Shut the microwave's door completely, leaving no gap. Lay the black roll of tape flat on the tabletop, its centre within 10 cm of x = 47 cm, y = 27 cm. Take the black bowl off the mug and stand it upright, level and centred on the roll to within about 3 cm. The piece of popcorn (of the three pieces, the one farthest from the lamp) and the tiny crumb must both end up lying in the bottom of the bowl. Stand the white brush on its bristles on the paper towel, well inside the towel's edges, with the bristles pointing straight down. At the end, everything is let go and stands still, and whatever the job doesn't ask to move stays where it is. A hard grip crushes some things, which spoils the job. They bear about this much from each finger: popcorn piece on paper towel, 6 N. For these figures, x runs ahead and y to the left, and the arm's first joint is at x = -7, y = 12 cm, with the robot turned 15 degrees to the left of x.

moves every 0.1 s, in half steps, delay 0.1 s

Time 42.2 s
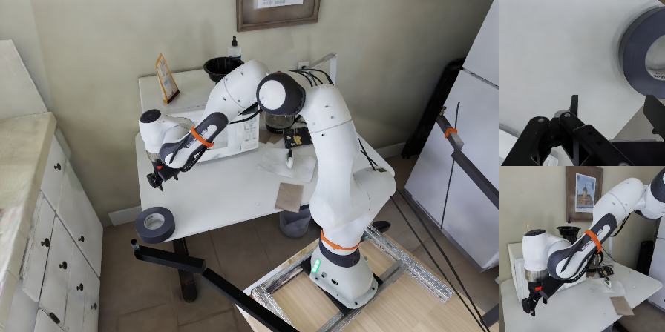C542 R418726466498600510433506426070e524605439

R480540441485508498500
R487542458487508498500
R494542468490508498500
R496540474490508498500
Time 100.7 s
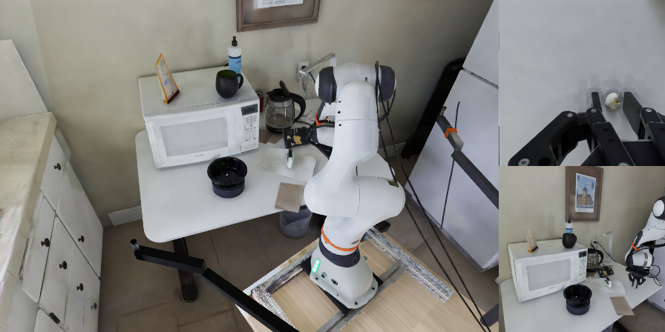C542 R602764525500600500454500589030e575609458

R500500503500500500484
R501502502500500500484
R500502500500500500488
hold
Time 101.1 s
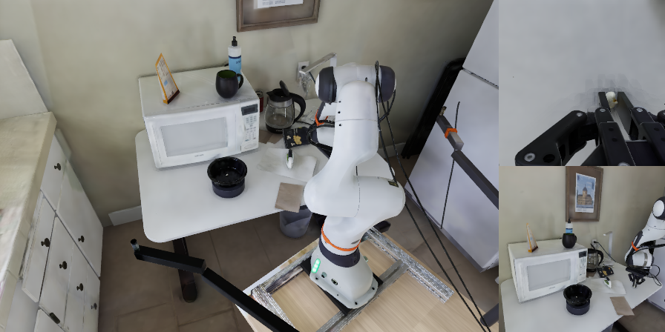C542 R602764526500600501454500589015e575609458

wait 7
R500486500
R500472500
R502456499
R500440497
R500444494
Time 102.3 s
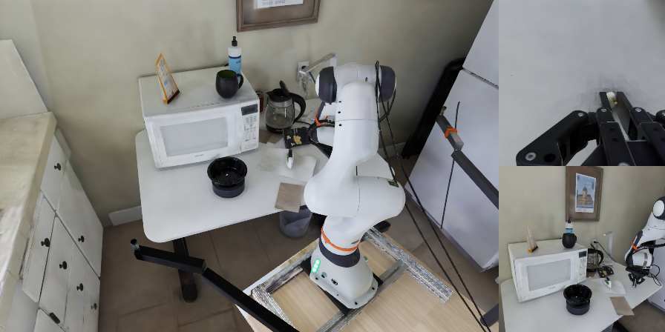C542 R603763527500600501454499589014e575609458

R499454487
R497468481
R496478477
R496482477494498500500
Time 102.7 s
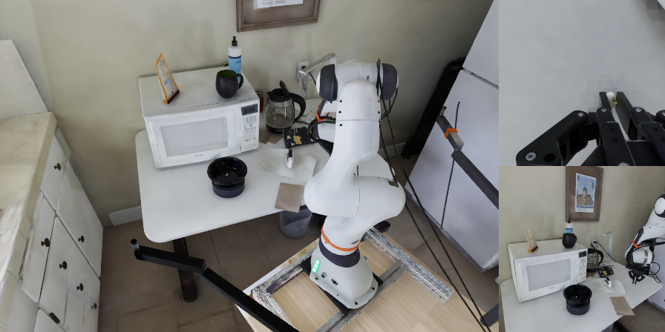C542 R603759528500600503454498589014e575607456

R496482480
R497484487
R499488493
R500496497
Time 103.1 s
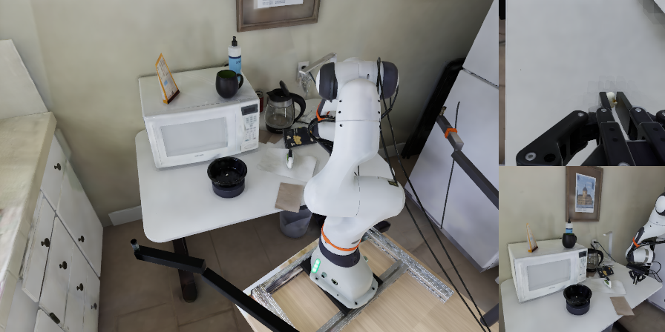C542 R602757526500600501453499588014e574605455

hold
R501504502
R503506503
R501504504
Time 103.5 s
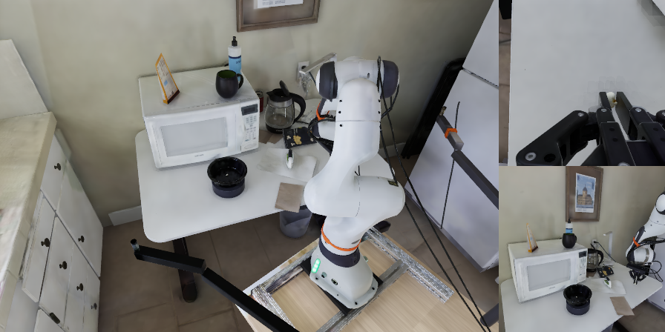C542 R602756525500600500453500588014e574604454

R501504504
R501504504
R501504504
R501504504
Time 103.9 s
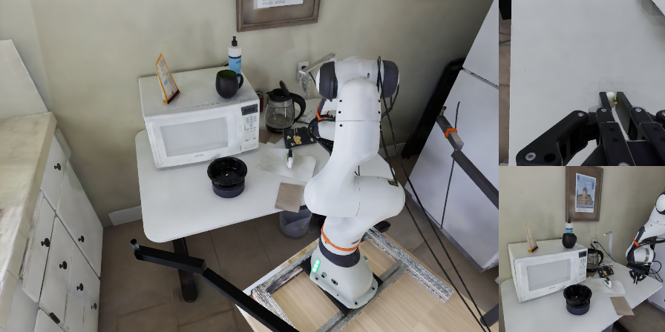C542 R602756525500600500453500588014e574604454

R501504504
R501504504
R501504504
R501504504
R501504504
R501504504
R501502504
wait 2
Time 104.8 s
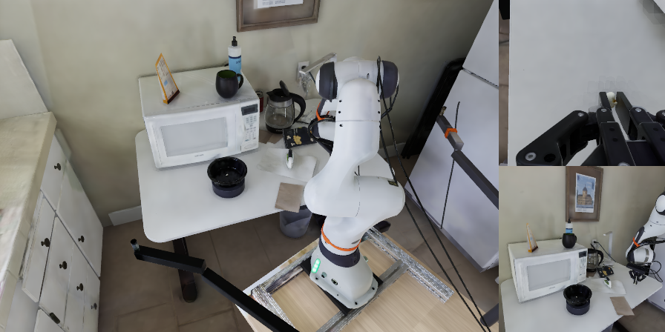C542 R602756525500600500453500588014e574604454

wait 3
R500472500
R500444500
R495400497
R486364491
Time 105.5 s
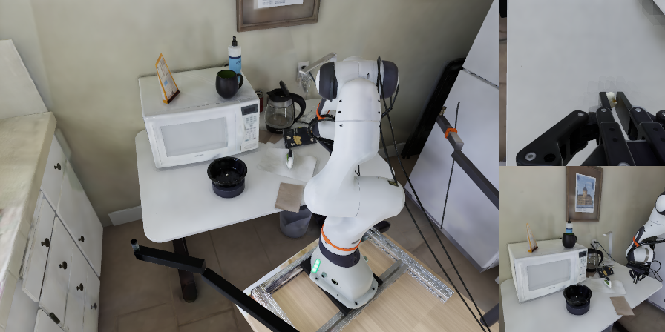C542 R603754527501600501453499588014e574603453

R448354477
R410360462
R386402449
R380440443
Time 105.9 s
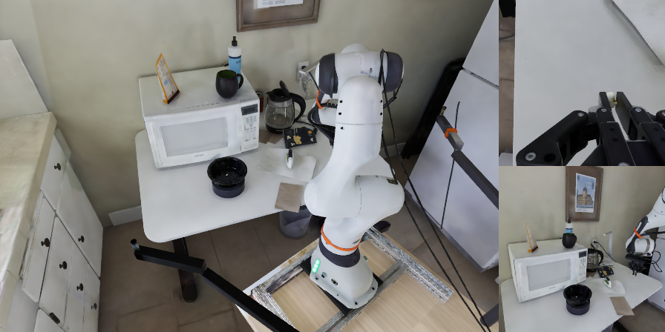C542 R598737529501600502453499588014e571594445

R388470442
R422486451
R428490457
R427490463
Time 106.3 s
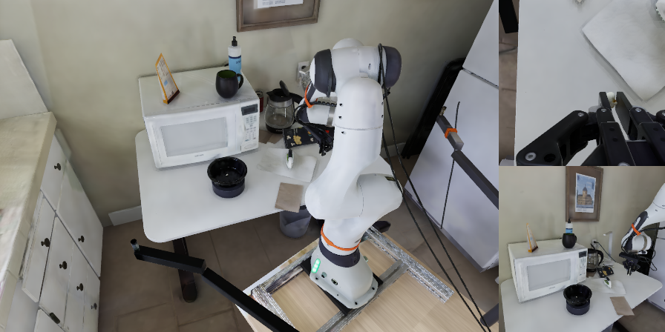C542 R581732524500600500453500588014e565588438

R415488463
R427486468
R421486468
R420486466
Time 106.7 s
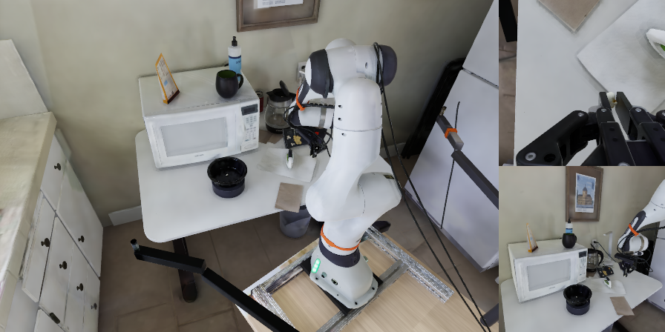C542 R570733521501600500453501588014e562587437

R412488466
R427488468
R424488468
R421488468
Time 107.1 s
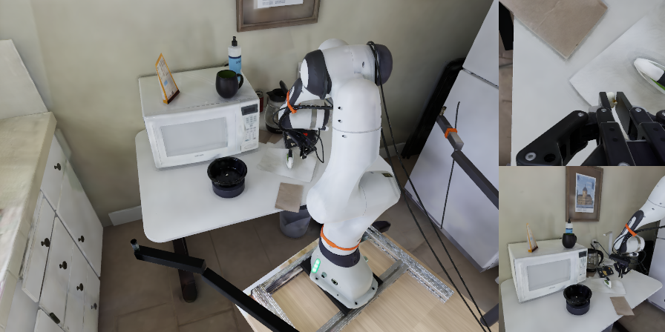C542 R559733519501600500453501588014e558586435

R413488467
R427488471
R425488470
R423488469
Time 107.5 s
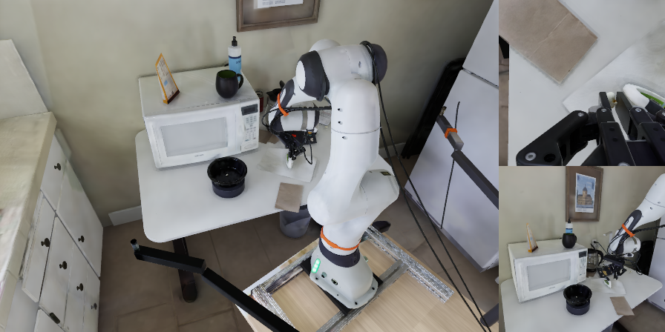C542 R545732517501600500453500588014e555586433

R413488467
R430488471
R427488471
R425488472
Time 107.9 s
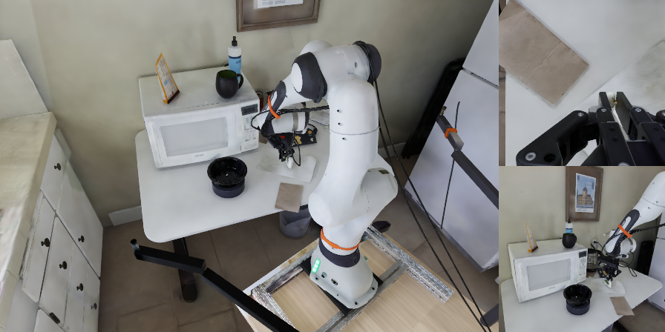C542 R535732514501600500453500588014e552586432

R415488470
R431488476
R425488478
R423488479
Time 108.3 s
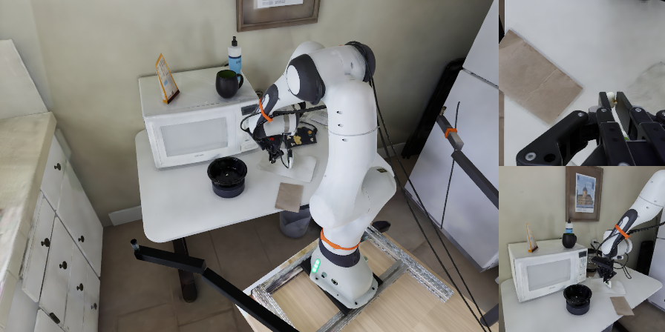C542 R523732511500600500453500588014e548586431

R412490479
R429492483
R425496481
R425500481
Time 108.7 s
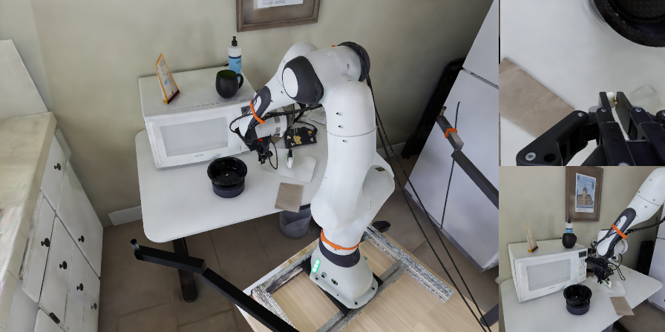C542 R512731509500600502453498588014e545586429

R415502479
R430502481
R426502482
R423502482
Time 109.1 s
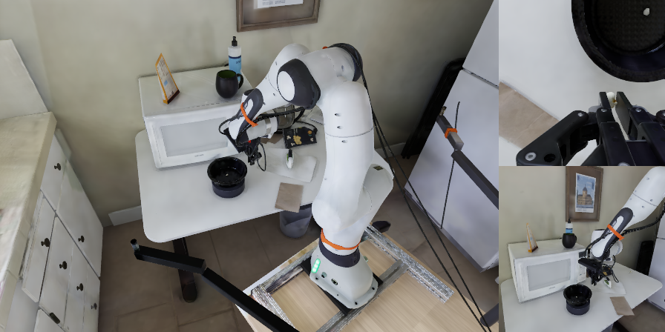C542 R500731506499600502453498588014e542587429

R413502480
R429502483
R429516483
R430530484
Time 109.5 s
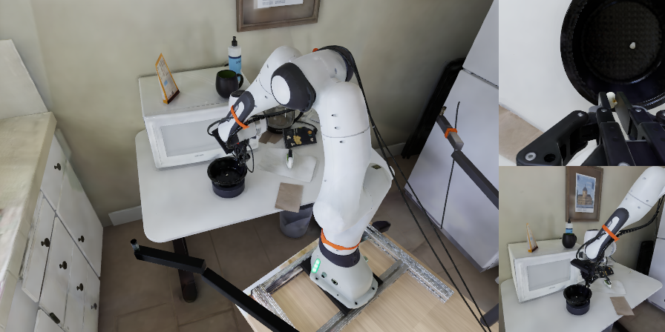C542 R488731504499600502453498588014e537589429

R433536484
R444554488
R460562490
R473564497
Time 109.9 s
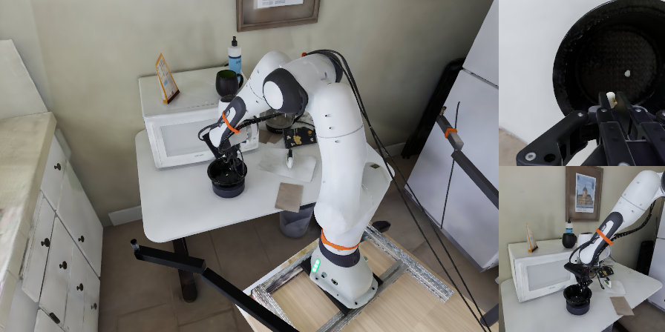C542 R479736502500600501453499588014e532593430

R482550500
R487542503
R489534502
R490528501
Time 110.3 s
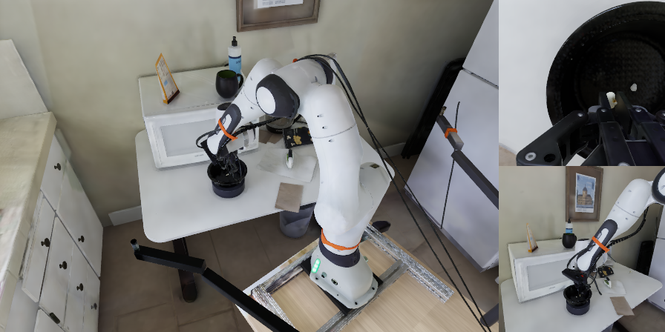C542 R478744502501600501453500588014e528598434

R490526498
R490524498
R490522498
R490522498
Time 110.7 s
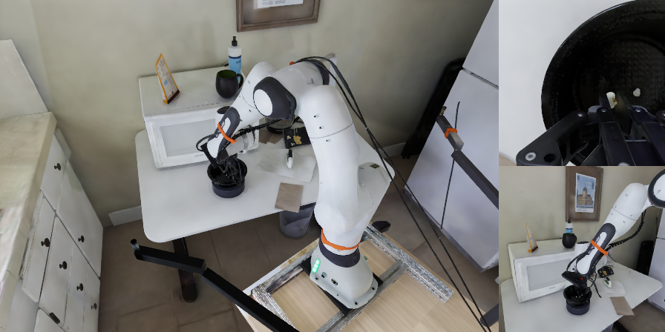C542 R478747502501600501453500588014e527600435

R490520498
R490516498
R492510497
R493504498
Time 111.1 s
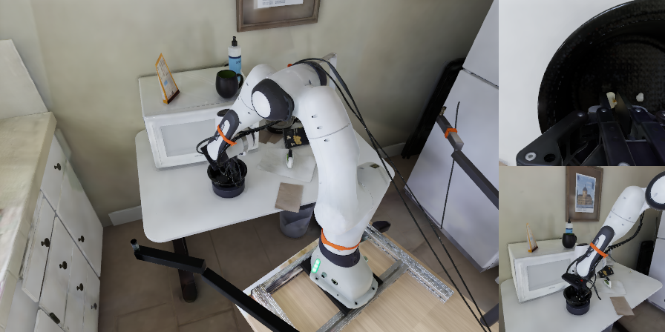C542 R478750502501600501453500588014e526601436

R493500498
R493500498e493502495
R493500498e493502495
R495500497
R496500498
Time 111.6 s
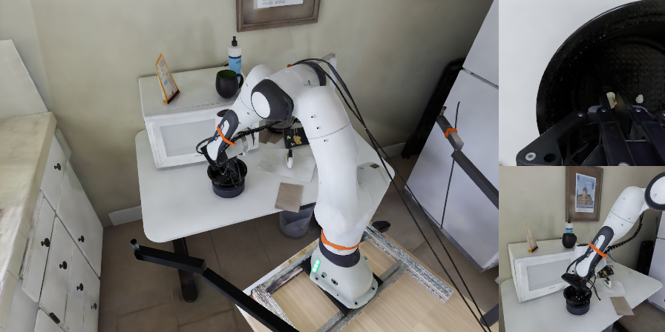C542 R477750502501600501454500589014e525602436

hold
hold
hold
hold
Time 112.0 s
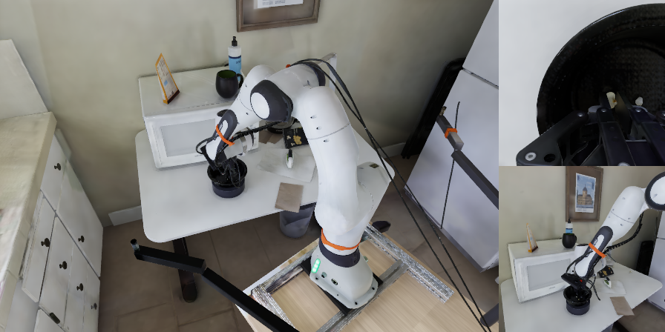C542 R477750502500600500453500588014e525602436

hold
hold
hold
R500500500500502500516
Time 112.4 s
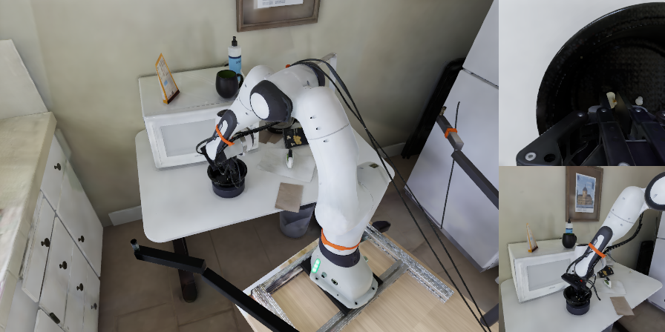C542 R477750502500600501453500588014e525602436

R500500500500502500516
R500500500500500500512
hold
hold
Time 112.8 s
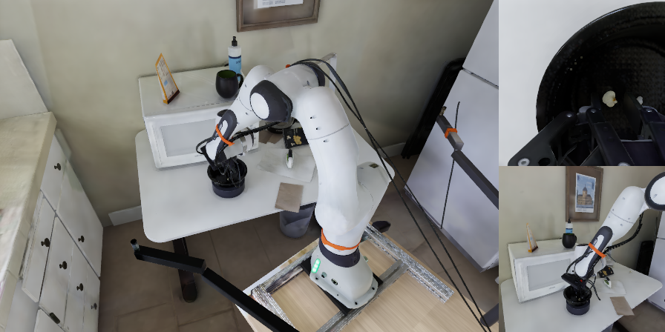C542 R477750502500600501453500588030e525602436

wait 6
R504482502
R508464503
R514434507499500498540
R522406507499500498540
R530380503497500497540
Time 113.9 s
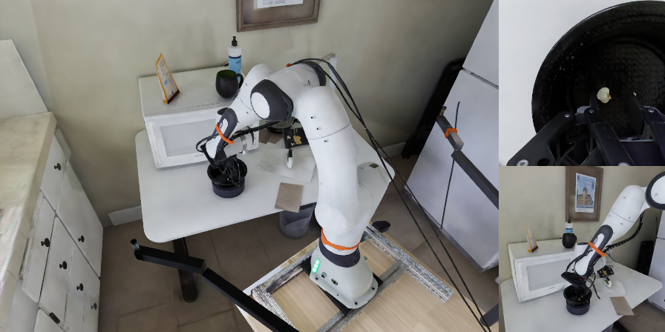C542 R477747504499600501454498589039e526600435

R537362500497500497540
R544356496497498497535
R549356492497498497526
R545396484497496497516
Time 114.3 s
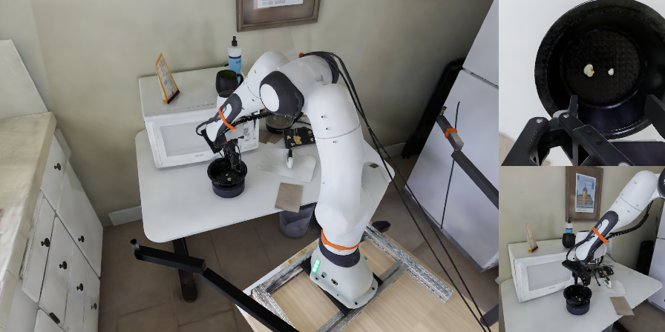C542 R478730507498600501455498589076e532593430

R538436480498498494507
R531472478498498494500
R527492479498498494500
R524498482498498494500
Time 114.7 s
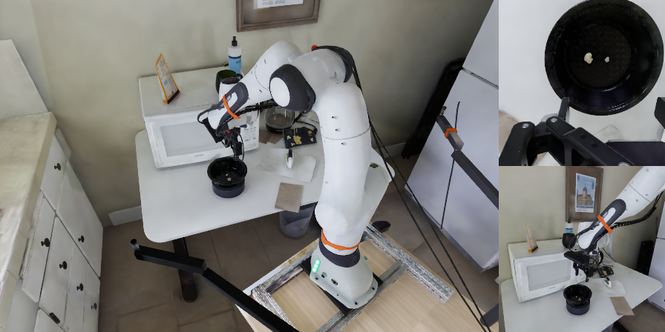C542 R480720507498600501454498589088e537588426

R521494484498498494500
R518492487
R513488491
R509490495
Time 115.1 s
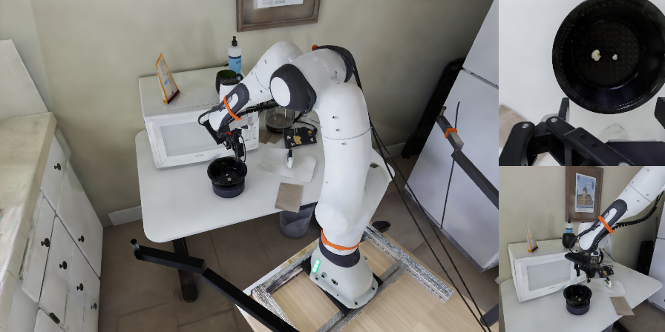C542 R482721506500600500453500588088e537587425

R504494499
hold
hold
R500504503
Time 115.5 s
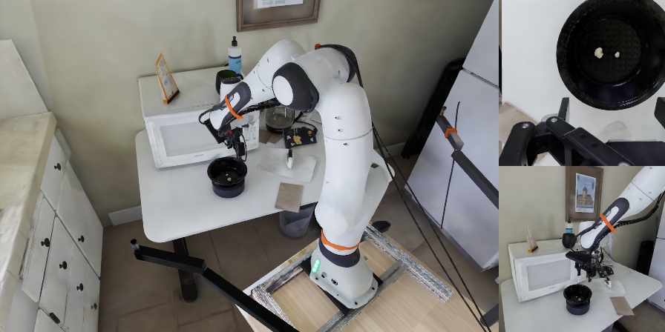C542 R483719505500600500453500589088e538586424

R498504501
R497504503
R496502501
R496502501
R496502501
R497502503
R497502503
R497502503
R497502503
R498502504
R498502504
R498502504
R498502504
R497502503
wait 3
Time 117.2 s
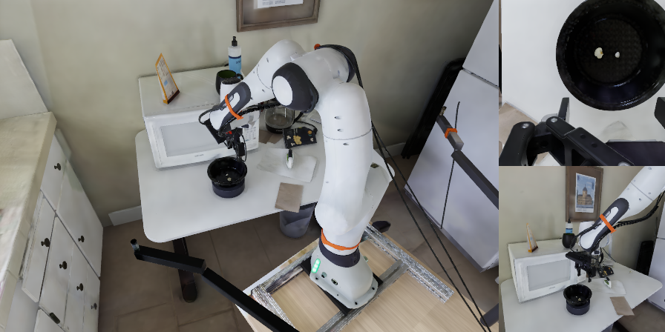C542 R483720505501600500454501589088e538586425

hold
hold
hold
hold
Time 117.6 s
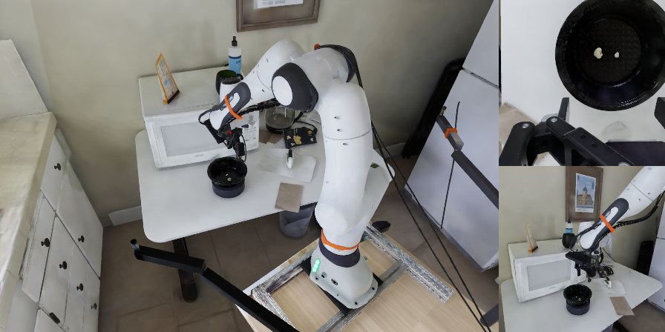C542 R483720505501600500454500589088e538586425

hold
hold
hold
hold
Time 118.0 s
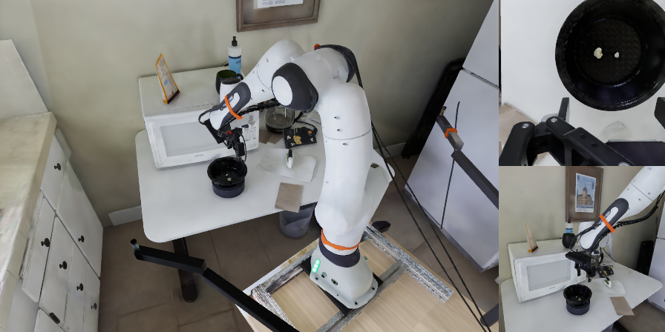C542 R483720505501600500454500589088e538586425

hold
hold
hold
hold
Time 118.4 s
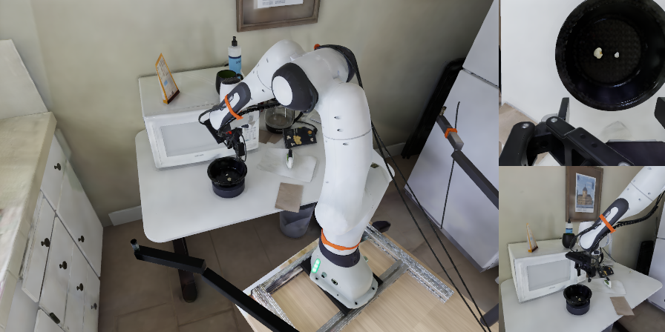C542 R483720505501600500454500589088e538586425

done
